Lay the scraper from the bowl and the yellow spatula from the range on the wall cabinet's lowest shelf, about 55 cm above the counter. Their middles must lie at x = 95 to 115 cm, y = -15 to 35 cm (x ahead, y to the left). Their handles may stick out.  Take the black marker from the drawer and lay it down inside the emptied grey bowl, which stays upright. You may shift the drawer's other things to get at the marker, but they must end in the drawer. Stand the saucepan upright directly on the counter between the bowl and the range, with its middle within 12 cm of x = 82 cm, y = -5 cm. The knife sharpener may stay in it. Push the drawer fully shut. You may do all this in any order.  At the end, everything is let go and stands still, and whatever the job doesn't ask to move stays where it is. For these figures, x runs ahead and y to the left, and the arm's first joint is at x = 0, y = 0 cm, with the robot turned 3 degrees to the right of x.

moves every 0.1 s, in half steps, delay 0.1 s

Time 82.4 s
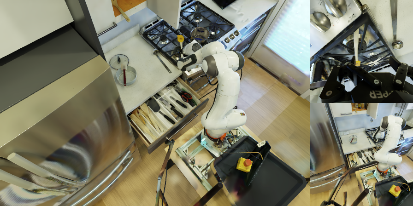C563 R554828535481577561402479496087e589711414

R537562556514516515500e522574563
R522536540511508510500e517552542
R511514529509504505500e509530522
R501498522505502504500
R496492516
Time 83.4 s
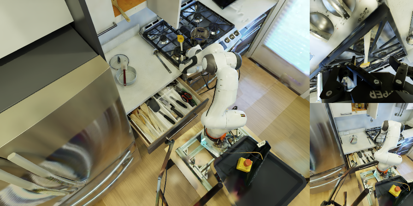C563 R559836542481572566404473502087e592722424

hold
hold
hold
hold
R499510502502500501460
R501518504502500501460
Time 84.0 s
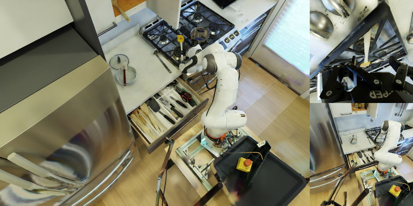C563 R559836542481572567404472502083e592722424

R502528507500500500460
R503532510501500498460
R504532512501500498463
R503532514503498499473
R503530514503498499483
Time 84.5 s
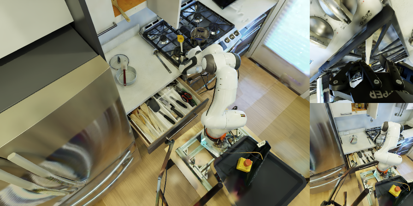C563 R559842543480572566404472502033e592726427

R506530513503498499493
R502528511
R499524510
R493522508
R490520505
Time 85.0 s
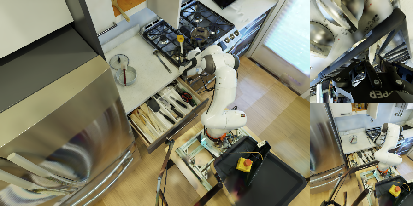C563 R560847544480572567404471502026e592730429

R490518505501498492500
R492518506500498487500
R497516508505500480500
R500516511507502475500
R500514511507500475500
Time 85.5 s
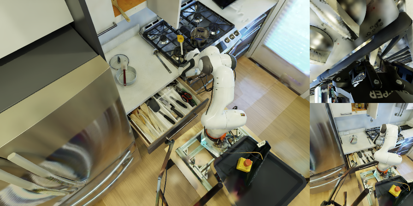C563 R560850545484572567403476503026e586733430

R499512510508500471500
R500514511508498467500
R497510508508498473500
R497504508505498480500
R499502504502496488500
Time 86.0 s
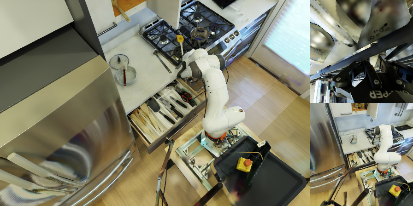C563 R560852546495571570401490503026e574736428

R499502504501496492500
R499502502500498494500
hold
hold
hold
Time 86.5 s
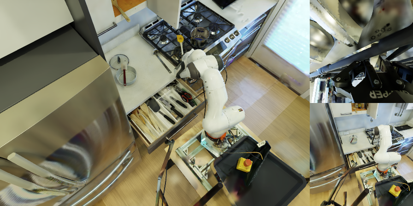C563 R560853547496571571400493502026e571737428

hold
hold
hold
hold
hold
R498498499499500502474
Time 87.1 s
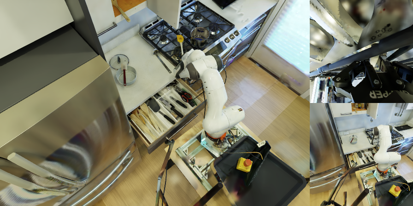C563 R560853547497571571400494502026e570737428

R498498499499500502474
R500498500499500502478
R503500499499500502481
R504498512500500500481
R503498522500500500481
R502494535
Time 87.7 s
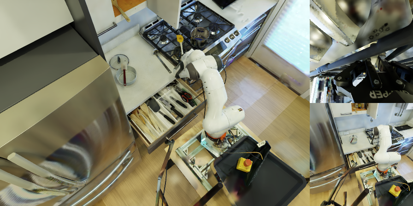C563 R559853547496571570400493502019e570737428

R502494541
R501468539
R499442532
R490414509502496501490
R481394487502492501490
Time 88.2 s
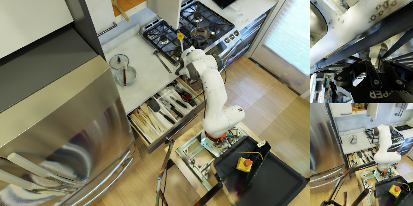C563 R559848553496570571400493502019e571735427

R472398454500488500490
R468414423498486499490
R468432399496484499490
R477454409496486499490
R481452406499486497490
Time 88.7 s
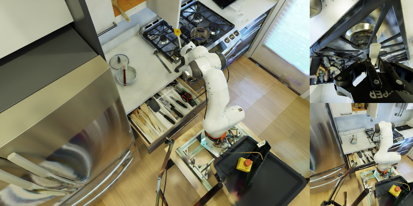C563 R552834547491570571400492495019e573725421

R479448405503486499490
R474440399504484499490
R480448414504486499490
R479444412504486499490
R477440409504486499490
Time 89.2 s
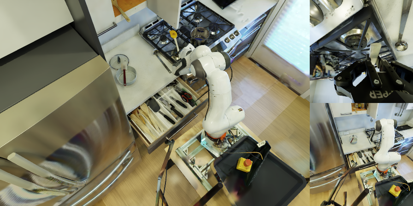C563 R547828535486570570401492488019e574715414

R473436403506484500490
R479444416504486499490
R480444414504486499490
R479442412506484500490
R472436405506482500490
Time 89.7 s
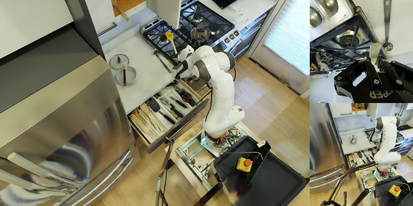C563 R541821523480570569402492480019e576707407

R480446419506486500490
R480442414506486502490
R479440412506486502490
R474436406506484502490
R482444419506486502490
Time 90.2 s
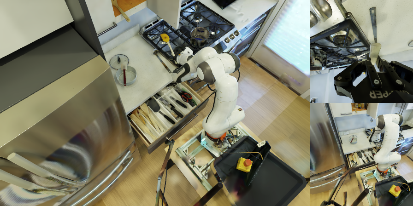C563 R534814511474569568404492472019e579700398

R481442417506486500490
R480440414506486502490
R472438405506484502490
R480446420506488502490
R481444417506488502490
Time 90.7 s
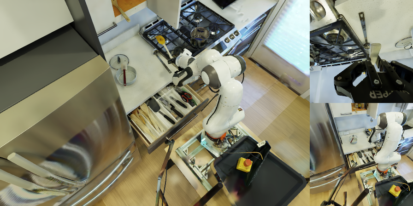C563 R528806499468568566407493463019e582695388

R478442413506488502490
R474438406506486502490
R480448420504488501490
R475432408504486501490
R468418395504484501490
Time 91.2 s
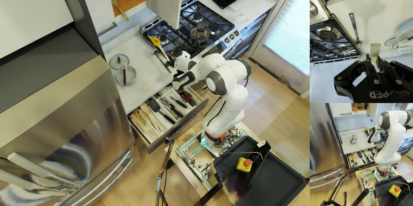C563 R522798487463566565410493456019e586690376

R459396383505482504490
R457378376505482504490
R461366382504484506490
R469358391504488506490
R474352408506490506490
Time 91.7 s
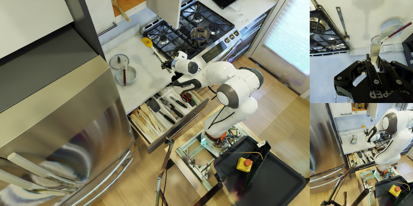C563 R511779471454563562417494445019e595687357

R476350419506492506490
R479348433506496506490
R479346446506496508490
R476342462506498508490
R470342470506498508490
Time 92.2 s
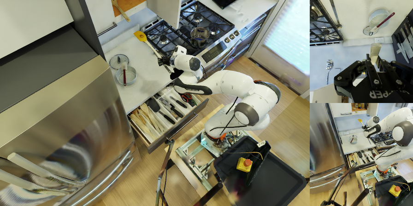C563 R504751460449559563420494440019e608689340

R466342483506500508490
R460344492504500508490
R454346503502500505490
R449348512502500505490
R444350525502502505490
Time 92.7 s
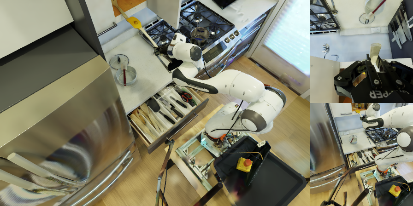C563 R498722458447555564421495439019e612691337

R438354535
R438372544
R438384550499502504490
R453424543
R467458533
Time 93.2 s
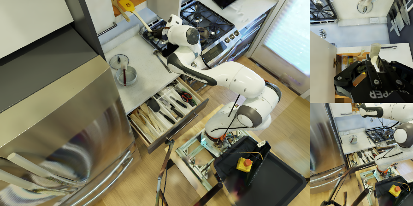C563 R490698463446553565421495439019e608689341

R480484520
R489496513
R493496508
R496496505
R499496504
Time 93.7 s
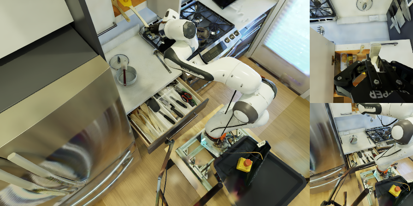C563 R487696465446553565421494439019e605688345

hold
hold
hold
hold
hold
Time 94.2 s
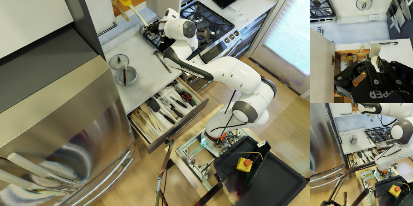C563 R487696466446553565421493439019e604688346

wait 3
R482508521499502497490
R463516544496502494490
R459516549496502494490
R447516564496500492490
R440516572496500492490
